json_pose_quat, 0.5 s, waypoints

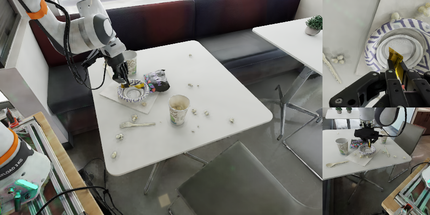R 461 123 92, 14 -23 -96, 75 66 -5, 12. Camera 173 -435 624, 44 49 -75, 75 -66 1
{"arm": {"position": [0.461, 0.123, 0.092], "rotation": [0.111, 0.405, 0.904, -0.080], "gripper": 0.012}}

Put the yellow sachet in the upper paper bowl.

{"arm": {"position": [0.471, 0.136, 0.074], "rotation": [0.118, 0.401, 0.907, -0.057], "gripper": 0.000}}
